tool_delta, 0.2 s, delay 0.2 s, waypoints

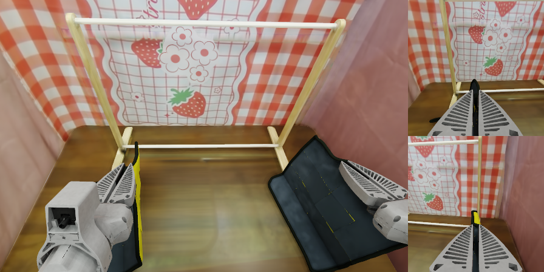R 343 372 256, -14 35 93, 99 0 15, 9. L -157 394 250, 0 35 94, 100 0 0, 9. Camera 609, 3 74 67, 100 -4 0

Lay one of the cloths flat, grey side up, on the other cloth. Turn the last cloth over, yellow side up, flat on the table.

R505500500500501500491 L532470493502502499491
